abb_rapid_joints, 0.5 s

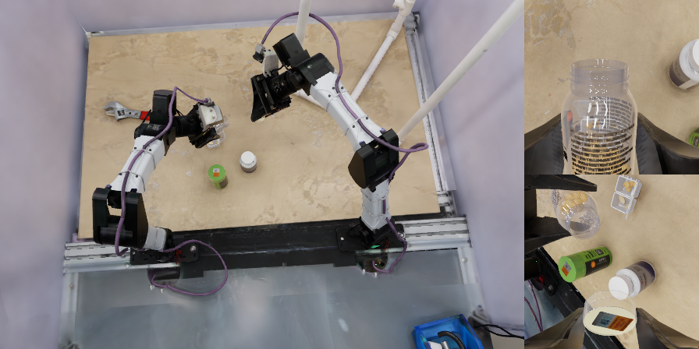R joints 29 116 114 -62 -37 11, 332 4 209, 0 69 -72, 45 -64 -62, 39. L joints -11 86 56 -21 46 51, 333 133 131, 27 -79 -55, -96 -25 -11, 51. Camera -123 19 1215, 27 -1 -96, -6 -100 -1
T_ROB_R: MoveAbsJ [29.1,115.6,113.7,-62.4,-37.2,10.7], vmax, fine, tool0;
T_ROB_R: g_MoveTo 39.2;
T_ROB_L: MoveAbsJ [-11.4,86.3,56.0,-21.3,45.8,50.7], vmax, fine, tool0;
T_ROB_L: g_MoveTo 50.6;

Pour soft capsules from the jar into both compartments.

T_ROB_R: g_MoveTo 0.0;
T_ROB_L: MoveAbsJ [-6.5,94.0,67.6,-45.9,35.7,63.1], vmax, fine, tool0;
T_ROB_L: g_MoveTo 9.5;
